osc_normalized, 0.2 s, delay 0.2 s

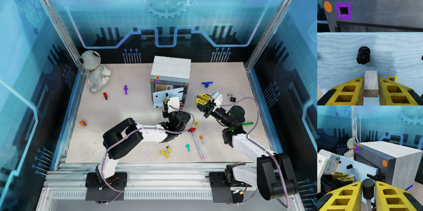R 322 -143 252, 67 74 7, 74 -67 5, 12. L 366 -8 169, 97 21 -10, 21 -98 1, 15. Camera -151 34 984, 51 1 -86, 0 -100 -1

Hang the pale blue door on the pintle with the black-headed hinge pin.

[0.140, 0.103, 0.117, -0.001, -0.002, -0.028, 1.00, 0.000, 0.000, 0.000, 0.000, 0.000, 0.000, 1.00]
